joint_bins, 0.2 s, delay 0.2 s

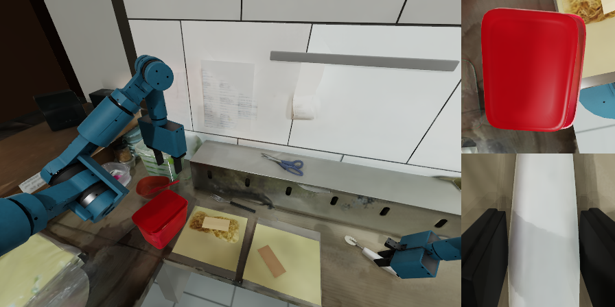R joints 117 -78 98 109 31 -117 145, 394 -501 25, 33 29 -90, 67 -74 0, 29. L joints -158 -100 131 -72 -43 127 -25, 563 200 281, 1 1 -100, -51 -86 -1, 72. Torso joints 317. Base. Camera 58 1 689, 81 0 -58, 0 -100 1

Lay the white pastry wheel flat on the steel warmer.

133 126 131 133 128 117 130 1 128 128 128 128 128 128 128 254 128 128 128 128
